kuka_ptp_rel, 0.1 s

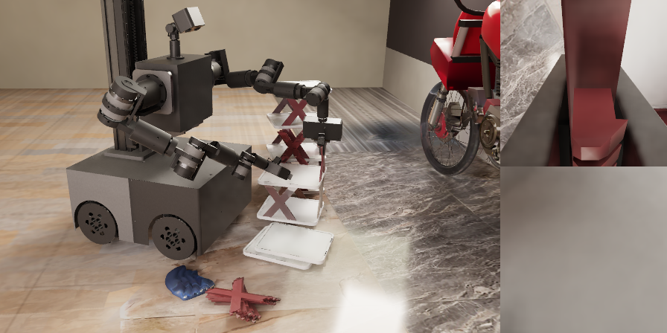R joints 146 -114 -28 34 1 8 -94, 361 242 217, 19 84 -50, 94 -30 -16, 86. L joints -12 113 130 -13 153 97 74, 526 296 318, -3 31 -95, -100 -7 1, 6. Camera 946 -1667 973, -34 88 -34, 93 36 0

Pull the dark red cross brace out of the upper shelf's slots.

R: PTP_REL {A1 -0.22, A2 -0.11, A3 0.06, A4 -0.21, A5 -0.02, A6 0.03, A7 -0.15}
L: PTP_REL {A1 0.56, A2 -0.36, A3 -0.08, A4 1.64, A5 0.38, A6 0.64, A7 -0.32}
L: GRIP(0.0)
